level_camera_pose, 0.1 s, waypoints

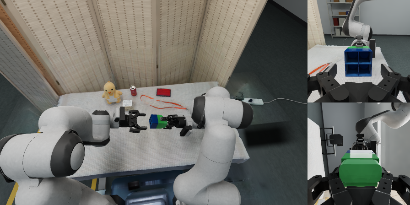R 23 858 516, -96 -26 -13, 26 -97 5, 60. L -71 828 506, 96 26 13, 13 0 -99, 85. Camera 1078, -2 79 62, 100 2 0
R506714379404474487526403505060 L482707376596526513513500401085

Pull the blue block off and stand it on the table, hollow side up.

R506713379404475487525403503020 L482708377596526512512499401085
